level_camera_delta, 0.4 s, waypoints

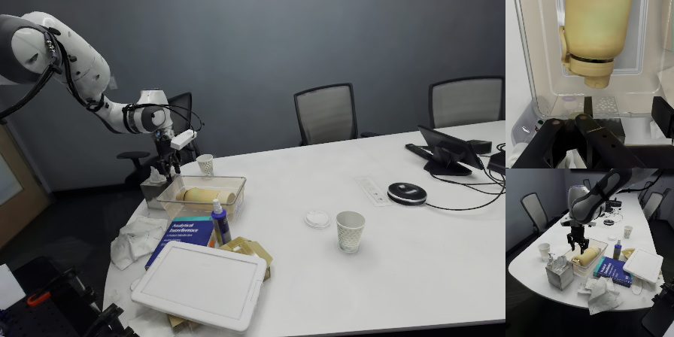R -377 453 882, -3 100 2, -27 1 -96, 61. Camera 628, -5 46 89, 99 11 0

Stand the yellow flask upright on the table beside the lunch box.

R492551522500500501501
